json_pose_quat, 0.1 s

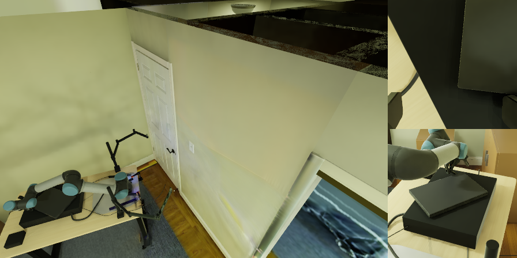R 868 44 26, 17 -48 -86, -82 42 -40, 85. Camera -422 1311 1686, -20 -75 -63, -97 26 0
{"arm": {"position": [0.868, 0.044, 0.026], "rotation": [0.044, 0.471, -0.841, 0.263], "gripper": 0.085}}

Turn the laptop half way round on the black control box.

{"arm": {"position": [0.860, 0.022, 0.030], "rotation": [0.055, 0.449, -0.853, 0.261]}}
